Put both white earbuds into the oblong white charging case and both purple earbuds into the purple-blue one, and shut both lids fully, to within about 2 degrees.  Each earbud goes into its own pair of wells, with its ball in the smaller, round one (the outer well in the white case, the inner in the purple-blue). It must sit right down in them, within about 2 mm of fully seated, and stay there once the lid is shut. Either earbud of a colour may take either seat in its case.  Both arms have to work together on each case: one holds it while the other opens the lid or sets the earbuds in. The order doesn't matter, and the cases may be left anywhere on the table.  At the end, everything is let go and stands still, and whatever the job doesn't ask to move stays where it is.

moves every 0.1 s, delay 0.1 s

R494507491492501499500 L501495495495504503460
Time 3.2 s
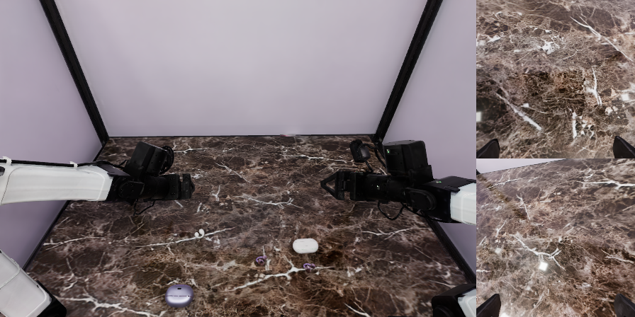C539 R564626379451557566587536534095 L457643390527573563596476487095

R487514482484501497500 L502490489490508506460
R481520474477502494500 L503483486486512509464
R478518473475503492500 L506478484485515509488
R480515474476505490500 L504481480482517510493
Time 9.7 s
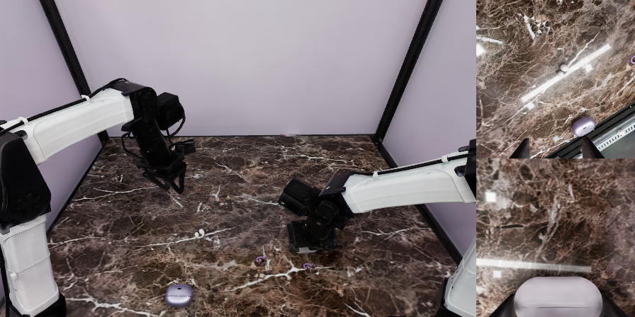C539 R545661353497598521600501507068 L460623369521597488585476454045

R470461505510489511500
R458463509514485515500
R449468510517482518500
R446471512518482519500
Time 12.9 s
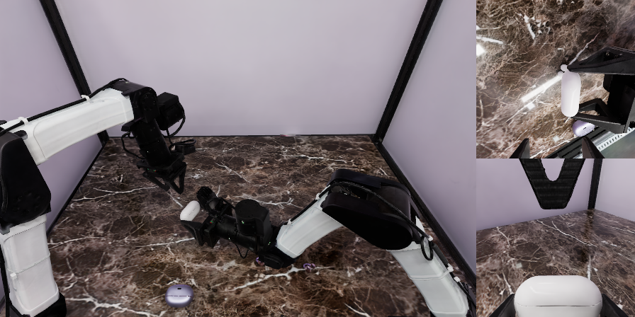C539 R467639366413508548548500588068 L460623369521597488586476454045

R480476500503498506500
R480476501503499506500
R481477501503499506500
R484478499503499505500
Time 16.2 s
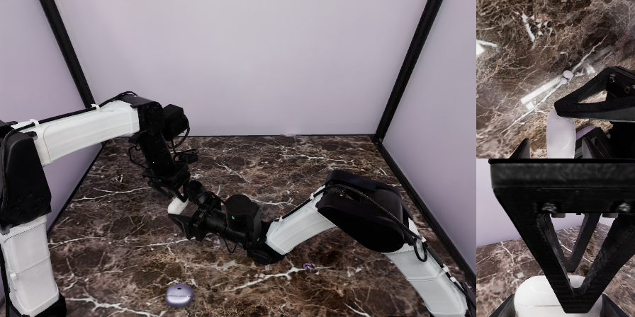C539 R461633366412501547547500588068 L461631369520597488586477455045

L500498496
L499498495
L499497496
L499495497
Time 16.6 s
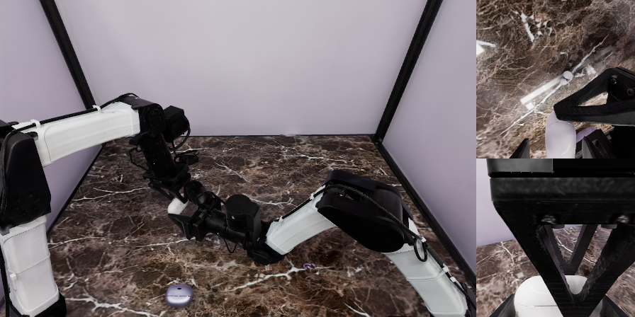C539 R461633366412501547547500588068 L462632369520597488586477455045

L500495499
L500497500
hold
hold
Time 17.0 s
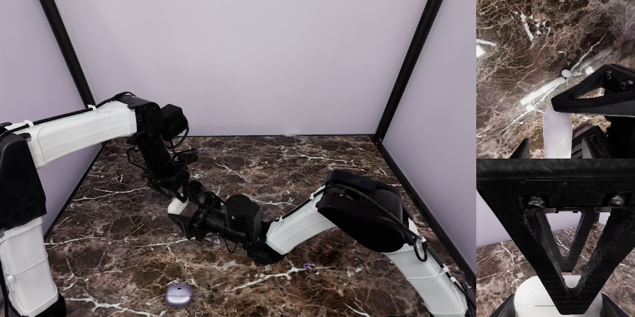C539 R461633366412501547547500588068 L462630368521597490586477455045

hold
L500501500500500500495
L500501500500500500495
L500501500500500500490
L500501500500500500490
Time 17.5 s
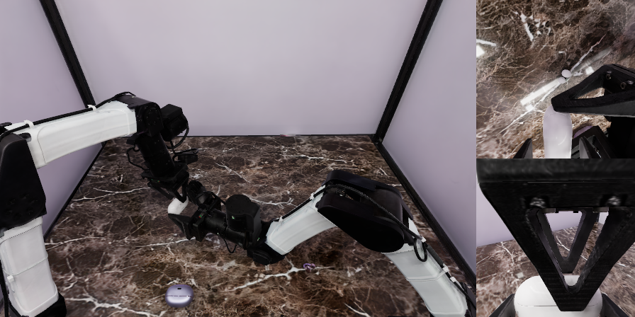C539 R461633366412501547547500588068 L462630368521597490586477455038

L500501500500500500490
L500501500500500500490
L500501500500500500490
L500501500500500500490
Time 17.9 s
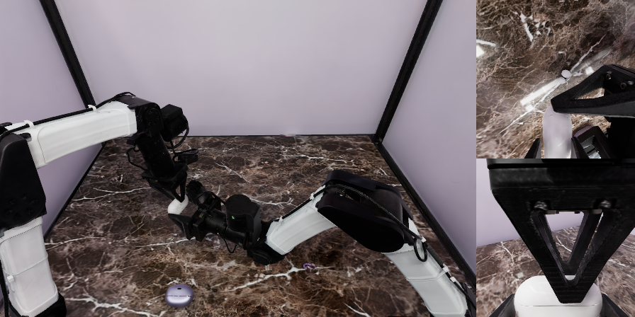C539 R461633366412502547547500588068 L462630368521597490586476454023

L498501500500499500490
L498501500500500500495
L499500500500500500495
L500500500500500501495
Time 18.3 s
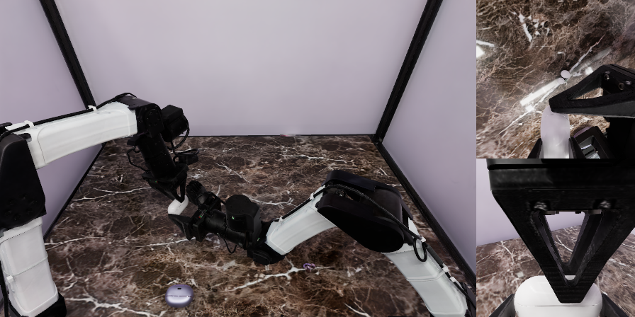C539 R461633366412502547547500589068 L462631368521597490586476454022

L500500500500500501505
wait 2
R500499500499500500523
R500499500500500500523
R500499500500500500518
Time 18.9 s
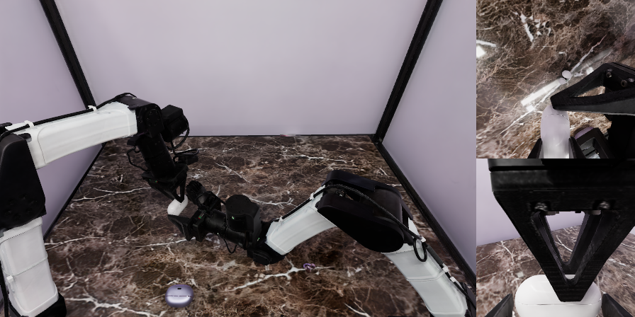C539 R461633366412502547547500589090 L462631368520597491586478454022

hold
hold
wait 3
R504500499
R507501499500499499500
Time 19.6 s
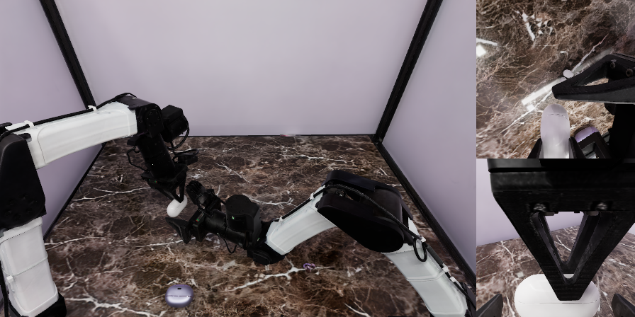C539 R461633366412502547547500589091 L461631368520597490586478455022

R510502499
R513503498501499498500
R515503497
R515499497502499499500
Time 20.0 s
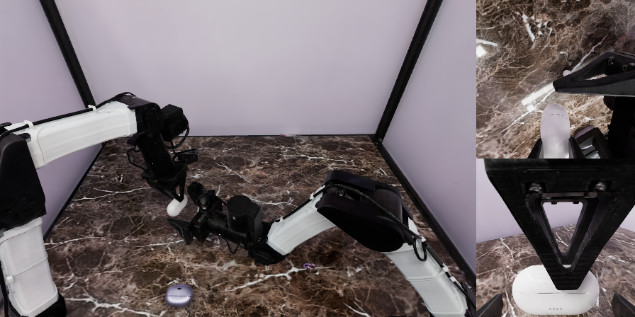C539 R462637366412505546546500589091 L461630368520597491586478455022

R512492496503499500500
R509488496503499501500 L500501499495478501500
R506487496503499502500 L500501499490456503500
R506488496502499502500 L501501499486438505500
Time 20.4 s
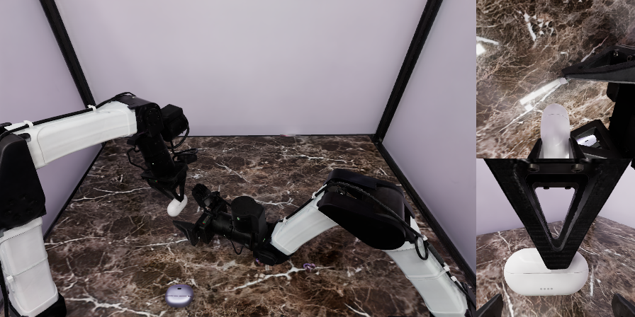C539 R464637367412505547546499589091 L461630368520597491590478462022

R506491496 L501501499483428506500
R506492496 L501501499482423506500
R504492497 L500501500482420507500
R502493498 L500501500482419507500
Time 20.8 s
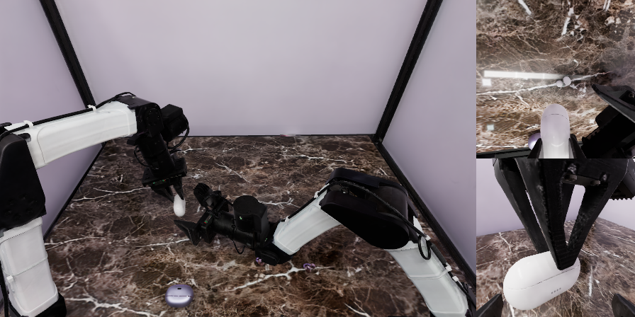C539 R466635366411504546546498589091 L462630368521597490592484535022

R501497499 L500501500482418507500
L500501500486440506500
R500503500 L500501500491462504500
R500503500 L500501500496480502500
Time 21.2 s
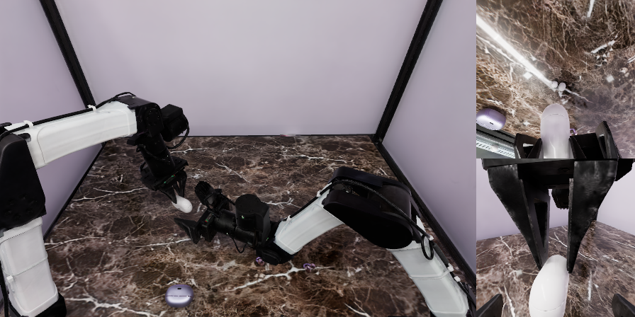C539 R466634366411503546546498589091 L462630369522597490554496584022

R500502500 L499501499497490501500
R500502500 L499502499498495501500
R500502500 L499502499499497501500
R500502500 L499502499
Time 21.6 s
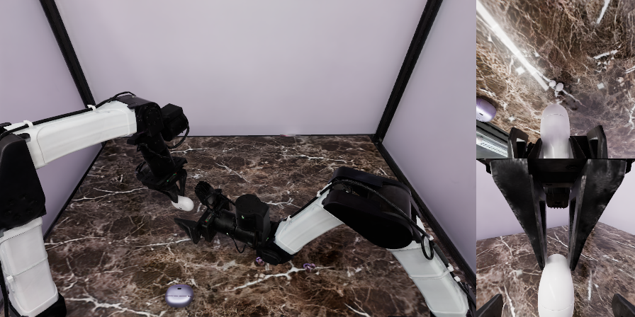C539 R466634366411503546546498589091 L462630369522597490547498588022

R500502500 L499502499
R500502500 L499502500
R500502500 L499502499
L499502499
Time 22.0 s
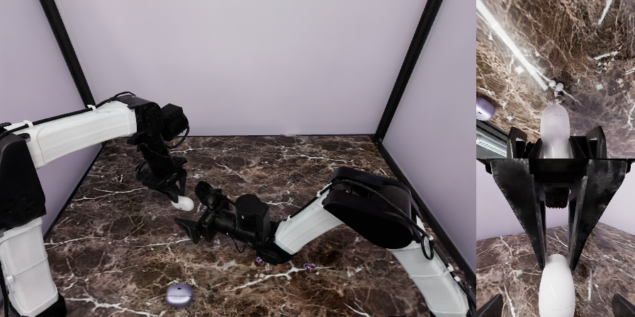C539 R466634366411503546546498589091 L462630369522597490546499589022

L499502500
R500502500 L499502500
R500500500499500499460 L499502500
R500499499497500498460 L499502500
R500499499497500498465 L499502500
R500498499498500498489 L499502499
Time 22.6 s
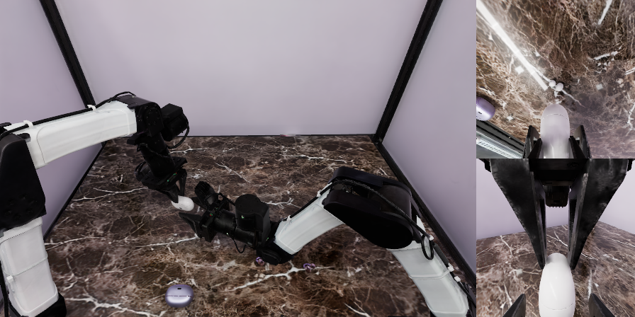C539 R466634366411504546546498589048 L462630369522597490546499589022

R500498499498500499493 L499502499
L499502500
R500501499498500499460
R499500499499500500460
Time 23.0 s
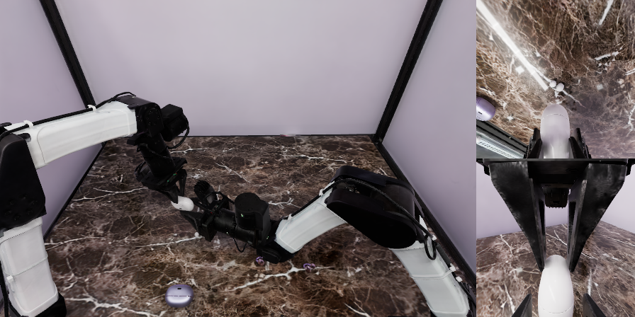C539 R466634366411505545545498589024 L462630369522597490546499589022

R500499500499500500476
R499499499499499500476
R499499499499499500476
hold
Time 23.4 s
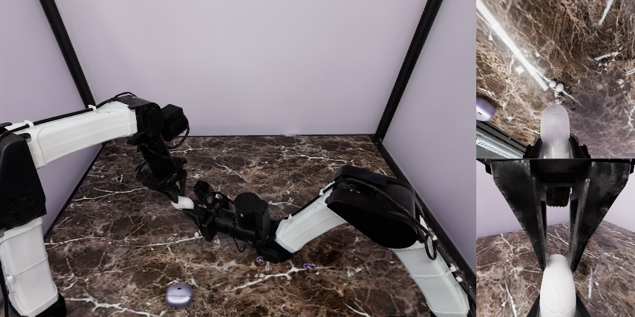C539 R466634366411506545545498589024 L462630369522597490546499589022

hold
hold
hold
R500499500497501502490 L499500499506499496500
R499499499495502504490 L499499499513497493500
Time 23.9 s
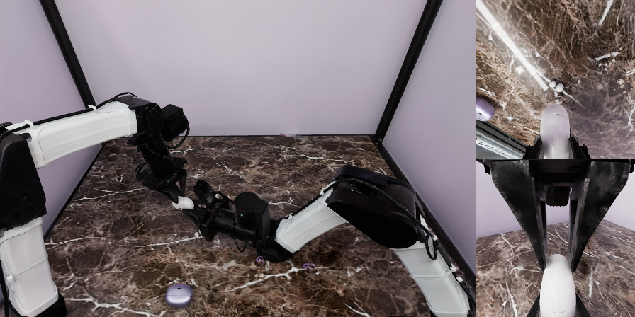C539 R466635366411507545545499589024 L462631369522597490546499589022

R499497499493503506490 L499496499519495490500
R498488500494503509490 L499486502523494488500
R500486503493505511490 L501484505526494488500
R501487505493506511490 L502484508527494488500
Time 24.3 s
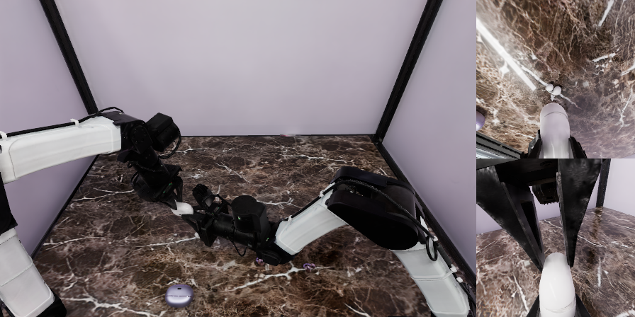C539 R465637363411511544545507589024 L461633366531595506539482590022

R501487506493507511490 L502485508527494488500
R501487506493507511490 L502485507527494488500
R501488507493507511490 L502486508527494488500
R501488506492507511490 L502486507527494488500
